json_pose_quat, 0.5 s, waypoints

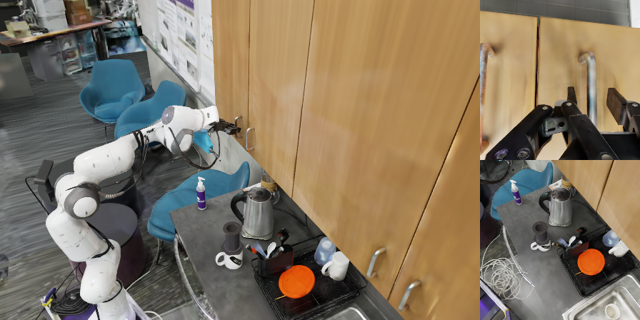R 677 -41 606, 87 -14 -47, 16 99 0, 40. Camera -252 -939 1341, 60 56 -57, 68 -73 0
{"arm": {"position": [0.677, -0.041, 0.606], "rotation": [0.514, 0.070, 0.854, -0.042], "gripper": 0.040}}

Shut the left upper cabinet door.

{"arm": {"position": [0.613, -0.030, 0.600], "rotation": [0.515, 0.070, 0.853, -0.043]}}
